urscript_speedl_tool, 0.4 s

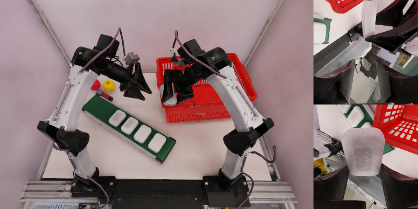R 42 549 399, -52 83 18, 85 48 24, 60. L -53 500 400, 81 59 2, 59 -81 -2, 42. Camera 872, -2 83 56, 100 2 0

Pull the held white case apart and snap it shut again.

speedl(in_tool([-0.058, -0.049, 0.002, 0.03, -0.05, 0.24]), a=5) # right
rq_move(201) # right
speedl(in_tool([0.000, 0.002, 0.000, 0.00, 0.00, 0.00]), a=5) # left
rq_move(133) # left
